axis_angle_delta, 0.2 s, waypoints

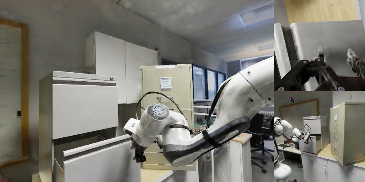R 602 128 258, 71 -20 -67, -65 17 -74, 48. Camera 46 515 552, 80 -60 3, -60 -80 -3

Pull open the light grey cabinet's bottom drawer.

position: -1.5 -0.3 -0.1; rotation: 0.15 -0.89 -0.42 0.8
